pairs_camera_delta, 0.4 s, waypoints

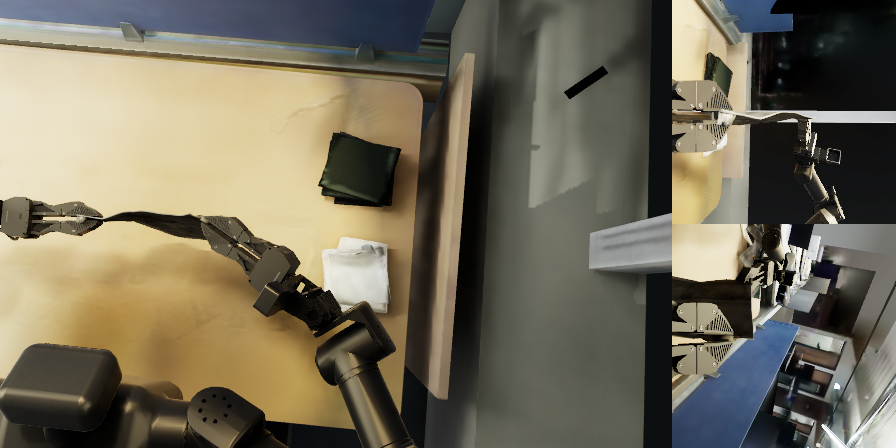R -226 0 1018, -81 -56 20, 53 -83 -16, 9. L -494 -10 1142, 100 1 -1, -1 99 -13, 9. Camera 1435, 0 -13 -99

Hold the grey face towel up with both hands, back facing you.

R: position x=-4 y=+6 z=+60 rotation rx=-1.7 ry=-15.5 rz=-0.5 grip=-9 | L: position x=-29 y=+7 z=-17 rotation rx=+0.5 ry=-14.4 rz=+1.8 grip=-9
